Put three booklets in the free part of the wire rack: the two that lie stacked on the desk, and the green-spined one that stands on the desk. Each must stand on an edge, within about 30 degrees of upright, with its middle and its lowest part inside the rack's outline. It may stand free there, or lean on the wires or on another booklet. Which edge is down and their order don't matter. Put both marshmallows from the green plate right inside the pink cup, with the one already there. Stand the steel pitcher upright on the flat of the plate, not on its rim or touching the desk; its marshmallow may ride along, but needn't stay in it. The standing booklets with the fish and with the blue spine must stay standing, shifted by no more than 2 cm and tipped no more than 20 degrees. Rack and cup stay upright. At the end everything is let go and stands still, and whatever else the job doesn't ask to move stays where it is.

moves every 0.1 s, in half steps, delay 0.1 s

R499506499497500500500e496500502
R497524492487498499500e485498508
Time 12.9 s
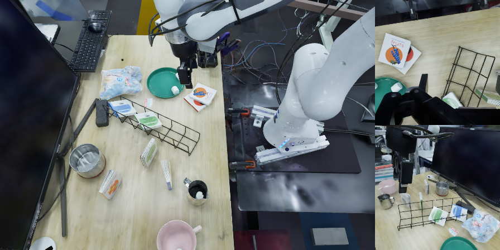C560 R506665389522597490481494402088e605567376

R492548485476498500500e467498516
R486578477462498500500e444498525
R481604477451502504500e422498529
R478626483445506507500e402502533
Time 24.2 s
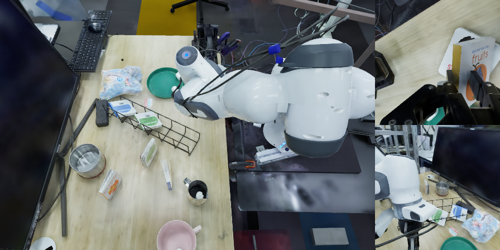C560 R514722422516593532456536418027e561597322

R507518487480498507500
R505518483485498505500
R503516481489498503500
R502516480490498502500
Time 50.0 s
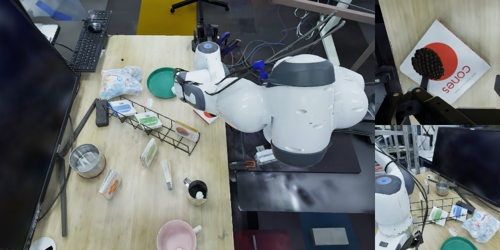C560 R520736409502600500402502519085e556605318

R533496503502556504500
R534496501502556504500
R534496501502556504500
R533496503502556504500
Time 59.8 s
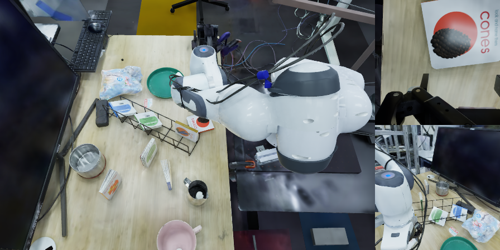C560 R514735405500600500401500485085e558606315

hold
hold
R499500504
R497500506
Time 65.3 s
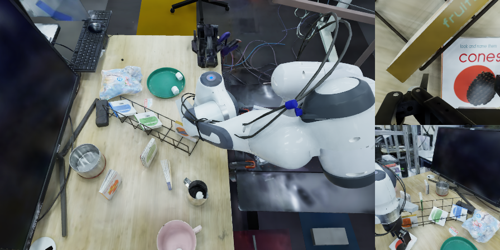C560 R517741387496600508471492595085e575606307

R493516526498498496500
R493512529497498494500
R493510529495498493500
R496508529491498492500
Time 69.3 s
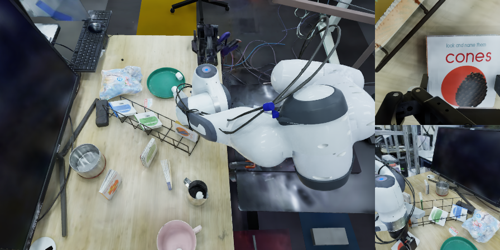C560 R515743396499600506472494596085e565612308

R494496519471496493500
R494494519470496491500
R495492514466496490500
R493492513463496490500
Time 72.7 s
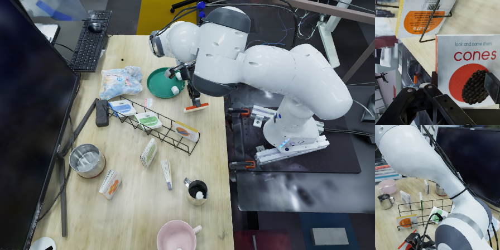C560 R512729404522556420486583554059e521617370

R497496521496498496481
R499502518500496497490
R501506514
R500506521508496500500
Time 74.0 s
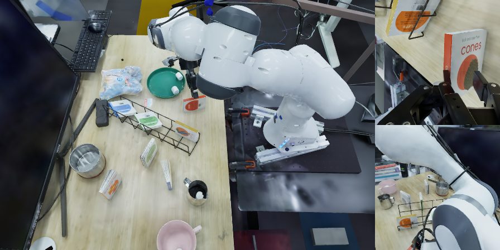C560 R509724414519572433482569570036e524611363

R500472508520506510500
R501468499520506510500
R499466486526506513500
R499468472532506516500
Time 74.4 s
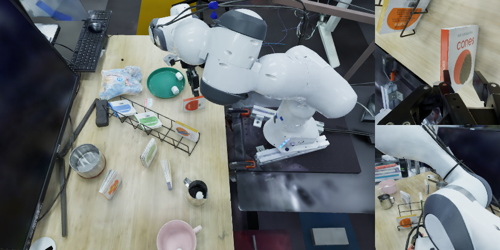C560 R510723416517579441481561577036e527609356

R497476465542504517500
R501482460547502516500
R501492463550500516500
R503498470552500515500
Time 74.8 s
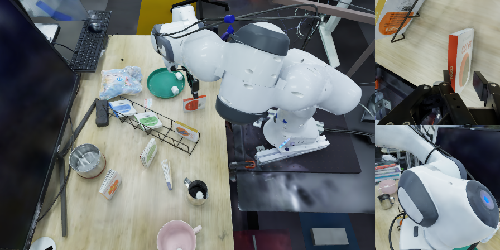C560 R509721413513591460478542588036e536606340

R504502484552500515500
R504506498550500513500
R508502510540500512500
R503502514533500511500
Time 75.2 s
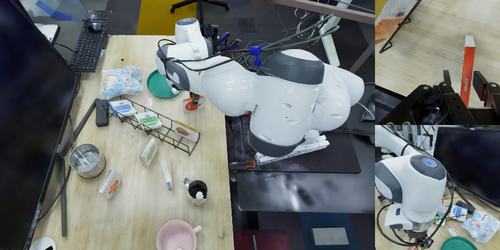C560 R508723408507598483475518595036e549606322

R498500517529500513500
R494500516525500512500
R495500512517500508500
R498498509512500505500
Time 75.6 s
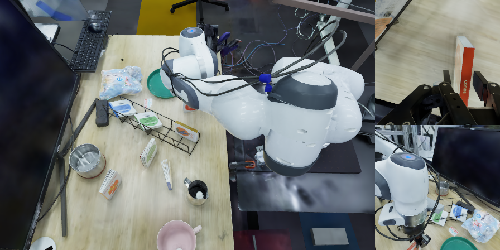C560 R507724409503600497474504596036e556611314

R499496507506500505500
R499494507
R499492504
R499492504
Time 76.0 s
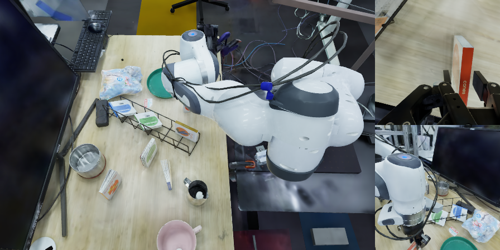C560 R508725410502600500474501597036e557613312

R497494500
R498494496
R498496493
R498496493
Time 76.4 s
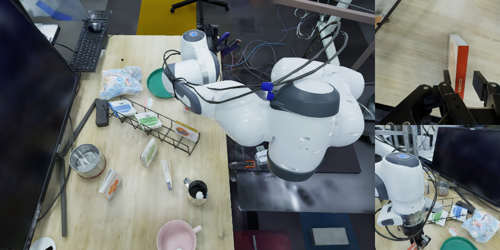C560 R508724411501600502474499597036e557613312

R498496493
R498498496
hold
hold
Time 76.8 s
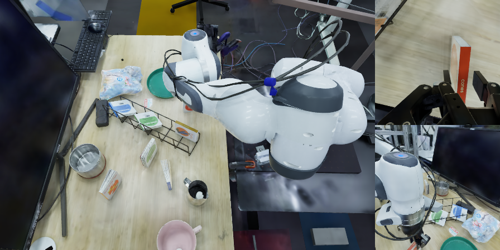C560 R507724410500600500474500597036e558611313

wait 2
R500500503
R500500503
R500500503
R500500503
R500500503
R500502506501502499464
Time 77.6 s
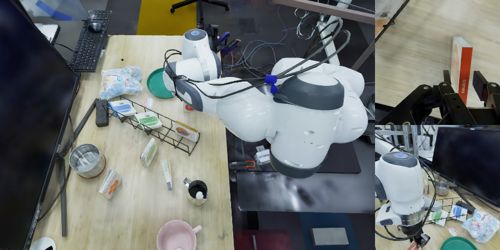C560 R507724410499600500474500597036e558610313

R500502506501502499464
R500502506501502499467
R499504507501502499476
R499504507501502499486
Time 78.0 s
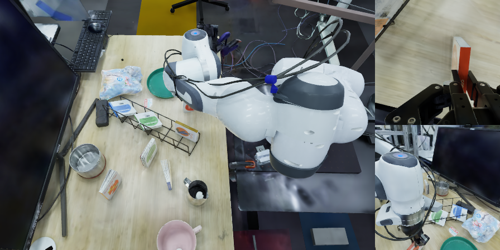C560 R507724410499600500474500597014e558610313

R499504507501502499486
R499468504501490499486
R497434503501480499490
R496420499500464500490
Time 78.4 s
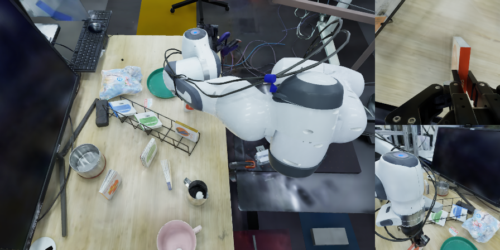C560 R508722411500600501473499596014e558610313

R495422487497454500490
R499436477494446500490
R502446472494444500490
R503452464493442499490
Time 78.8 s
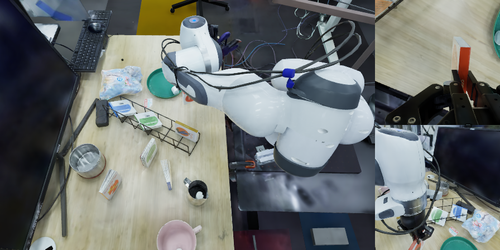C560 R506712414500600504452496588014e562607312

R502456459493442499490
R504460452492442500490
R502462448490442499490
R500464443490442499490
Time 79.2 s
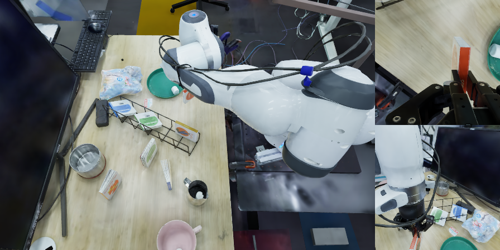C560 R505705412500600505430496571014e567605311

R500466441490442499490
R497470438490442499490
R497472435490442499490
R497472432492442500490
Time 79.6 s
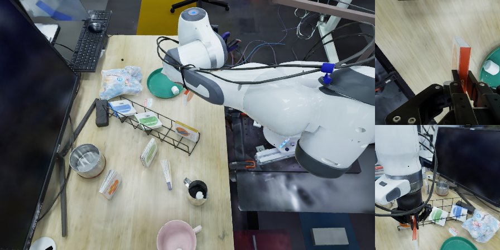C560 R504700407499600505413497548014e573603310

R498474431492442500490
R500474429491442498490
R500476429491440498490
R497478429491440498490
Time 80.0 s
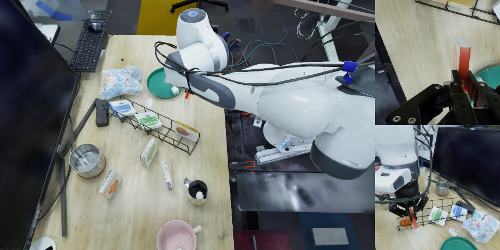C560 R502697401498600504402497522014e580601310

R496480431491440498490
R497482429491442498490
R494484429491442498490
R493484428491442498490
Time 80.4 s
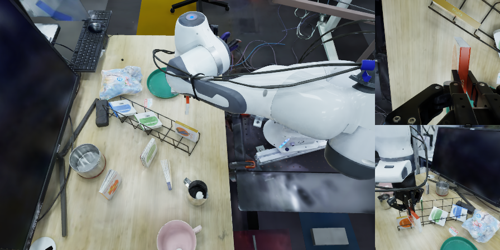C560 R501694394497600504400498493014e586599309

R493486428491440498490e548466522
R490486428491440498490e544466524
R488488427493440499490
R486492430492440500490
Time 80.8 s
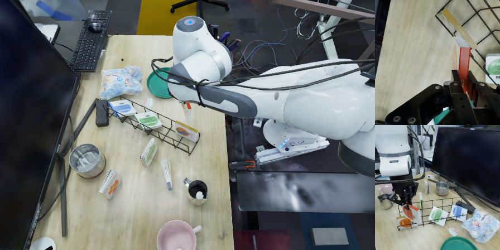C560 R500693386498600502406499466014e591597310

R484494431493440502490
R484496434494440500490
R484498434494440500490
R483500436494444500490
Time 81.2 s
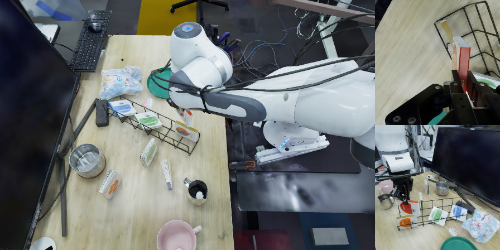C560 R498693379498600500420498440014e595595312

R485500440494450500490
R486502447496456499490
R490500458497468500490
R491500462497474500490
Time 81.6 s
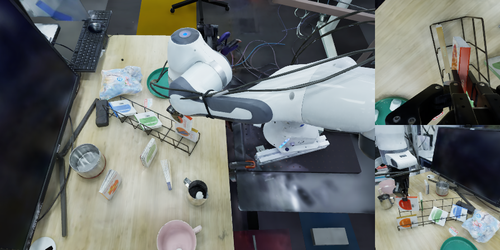C560 R496694373498600499435498424014e597592314

R493500464497474500490
R493500464497474500490
R491502462497474500490
R491502462497474500490
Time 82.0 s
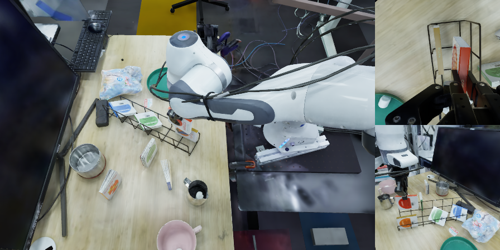C560 R495694370498600498444497417014e597591315

R493500466497478500490
R494498471497484500490
R495498476497490500490
R498498479499492499490
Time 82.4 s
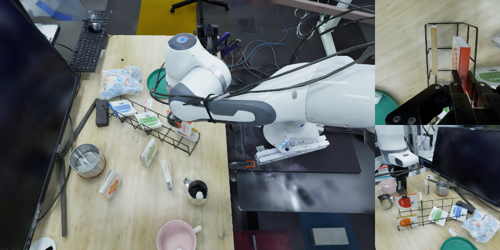C560 R495694368498600498450497413014e597590316

R496498480499494499490
R498498482
R498498487
R500500494
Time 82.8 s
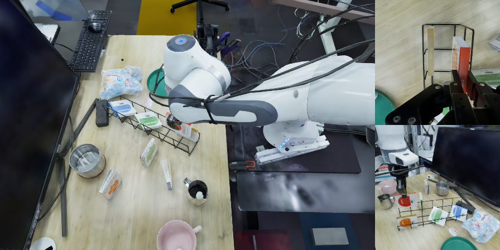C560 R494694366498600497453497412014e598589317

hold
hold
hold
hold
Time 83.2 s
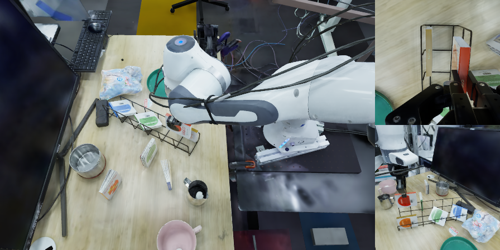C560 R494694365499600497453496412014e598589318

hold
R501526501
R501552501
R501578501
R501594501
R502594504
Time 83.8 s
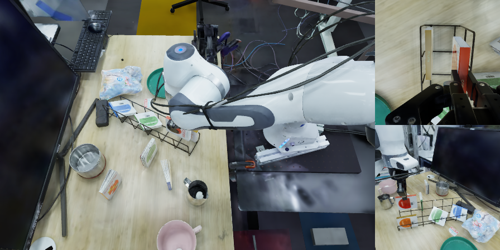C560 R494701365499600498453498412014e595588318

R502584504
R500570506
R502558507
R502548507
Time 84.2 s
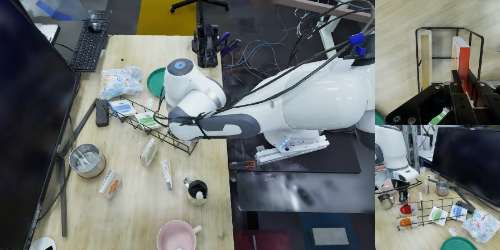C560 R494712364499600499452499412014e589588319

R502542507
R502536507
R500532508
R499530507
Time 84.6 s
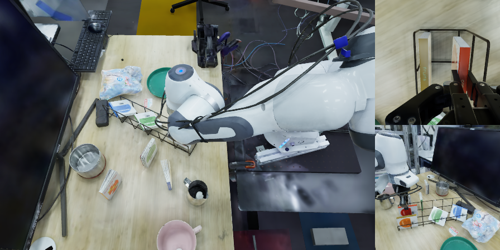C560 R494717364499600498452498412014e585589319

R500528508
R500530508
R502524510
R502518510
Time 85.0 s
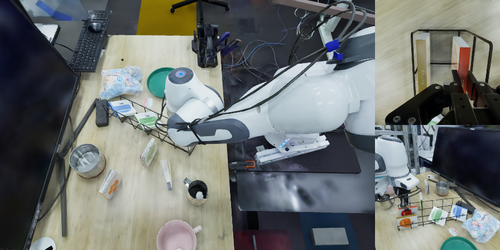C560 R494720364499600498452498412014e583589319

R502514510
R502512510
R503512511
R503512511
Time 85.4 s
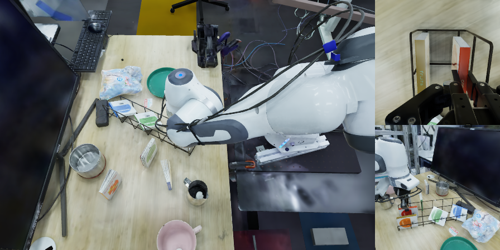C560 R494720364499600498452498412014e582589319

R505510513
R505508510
R505504507
R504502501
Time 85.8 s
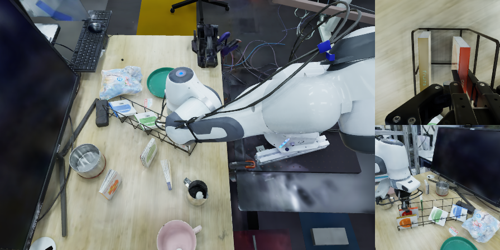C560 R494722365499600497452496412014e581590319

R504500501
R503500500
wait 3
R503500500501500501514
R501500499501500501514
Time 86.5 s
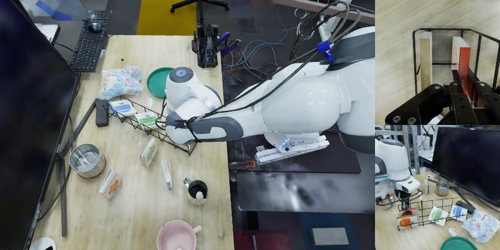C560 R494722365499600497452497412014e581590319

R503500497501500501514
R503500497500500500507
hold
hold
